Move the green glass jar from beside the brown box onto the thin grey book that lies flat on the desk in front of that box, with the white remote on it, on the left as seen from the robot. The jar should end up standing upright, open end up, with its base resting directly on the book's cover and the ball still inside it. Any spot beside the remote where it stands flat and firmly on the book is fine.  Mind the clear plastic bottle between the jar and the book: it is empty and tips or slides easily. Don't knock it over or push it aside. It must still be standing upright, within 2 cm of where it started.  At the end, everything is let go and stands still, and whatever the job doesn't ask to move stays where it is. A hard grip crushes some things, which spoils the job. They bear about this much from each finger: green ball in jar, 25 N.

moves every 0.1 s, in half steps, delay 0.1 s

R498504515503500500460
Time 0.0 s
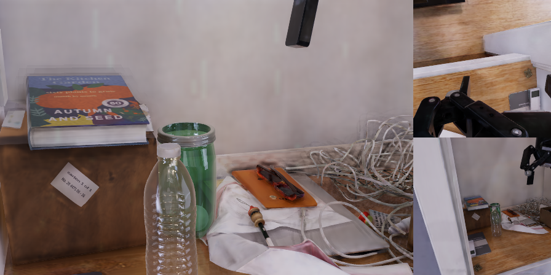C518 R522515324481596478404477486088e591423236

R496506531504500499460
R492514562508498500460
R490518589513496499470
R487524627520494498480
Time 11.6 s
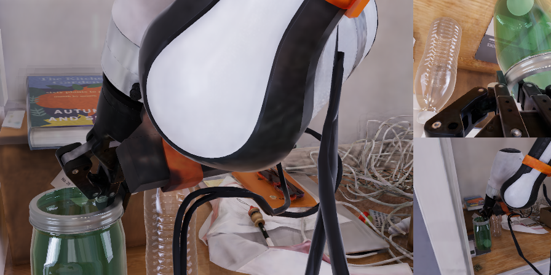C518 R473559374470586541418498442014e560444280

R489470524506506500490
R494470522506506500490
R495468521506504500490
R494468520506504500490
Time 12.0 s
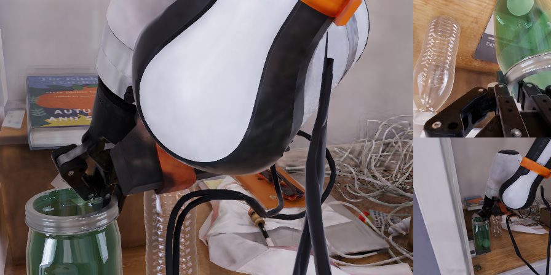C518 R472559374470586541418498443014e559444280

R494468520506504500490
R495472518504506499490
R498480510
R501490501
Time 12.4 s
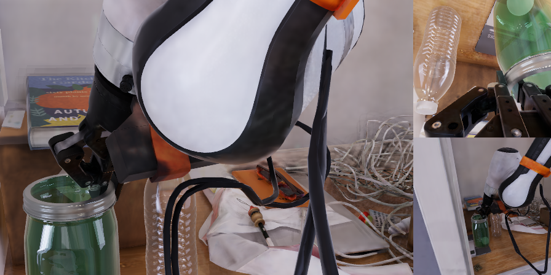C518 R471556377470585544417499444014e559444280

R503496497
R506498495
R507498496
R506498497
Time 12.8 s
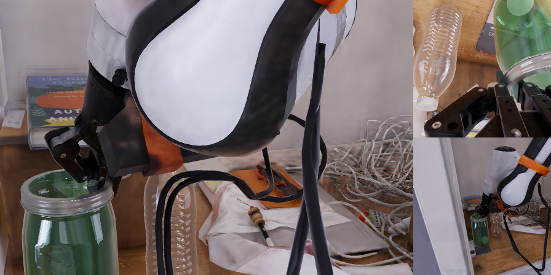C518 R471556377471585544417500445014e558444280

R504496496
R504498496
R503498494
R503500494
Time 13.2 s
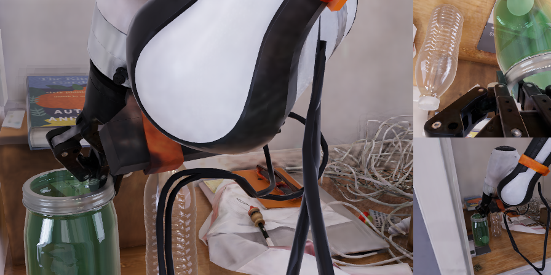C518 R471555377471585544417500445014e558444280

R503500494
R503502494
R503502494
hold
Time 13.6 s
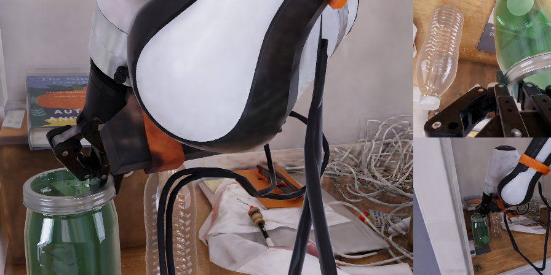C518 R472555377471585544417500445014e559444280

hold
hold
hold
hold
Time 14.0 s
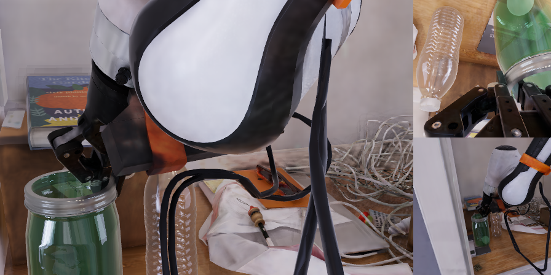C518 R472555376471585544417500445014e559444279

R497506503
R497512503
R497514503
R497518503
R496522504
R496522507
R493524510
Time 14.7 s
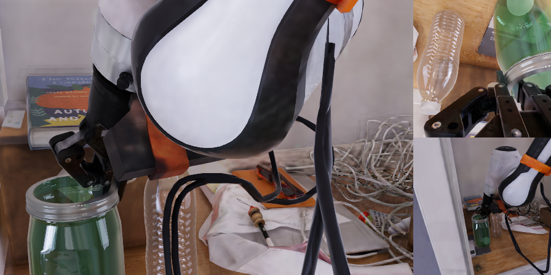C518 R473557376472586543417501445014e558444279

R490528510
R488526511
R488530511
R487530512
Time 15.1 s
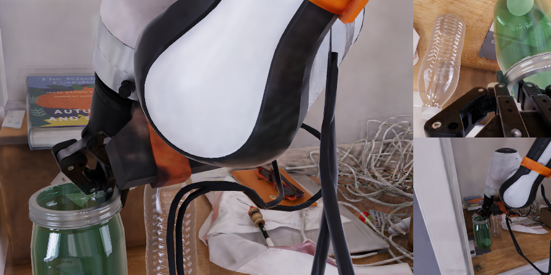C518 R473558375473586543417501445014e558444279

R487528512
R487528512
R487530512
R487526512
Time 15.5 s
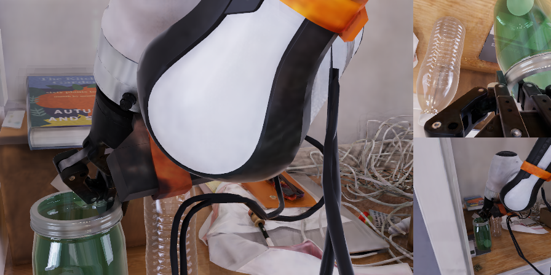C518 R473561375473586543417501445014e557445280

R485526514
R485526514
R485522514
R485520514
